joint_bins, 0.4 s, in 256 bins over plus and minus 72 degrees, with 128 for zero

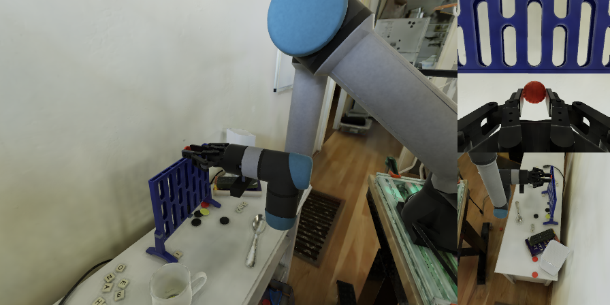R joints -187 -37 127 -268 -87 179, 605 75 276, 100 -7 -4, 7 100 -1, 30. Camera 323 548 525, 32 -85 -42, -93 -36 1

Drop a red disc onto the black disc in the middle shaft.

129 129 126 128 127 128 0
